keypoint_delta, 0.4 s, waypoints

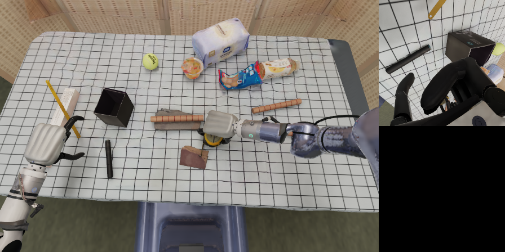R 86 705 229, -10 97 -23, -92 -1 39, 70, tips -10 78 133, -19 139 146, -22 77 84, -37 81 73, -51 82 59. L -342 593 194, 47 79 40, 7 -48 87, 101, tips 0 63 143, 11 156 147, 16 79 82, 31 83 70, 47 86 60. Camera 739, -1 93 36, 100 1 0

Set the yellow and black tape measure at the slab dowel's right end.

R501486498459501520541502486i500500500
